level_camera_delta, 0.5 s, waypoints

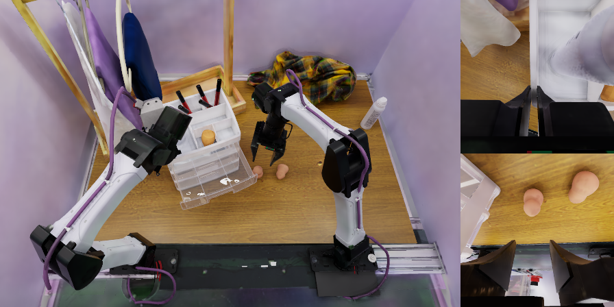R 109 839 460, -13 99 -11, 96 10 -24, 52. L -190 716 422, -27 70 66, 93 0 38, 8. Camera 958, 0 87 50, 100 0 0

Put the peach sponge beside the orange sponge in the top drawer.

R493566504485506495501 L501503499498500499492
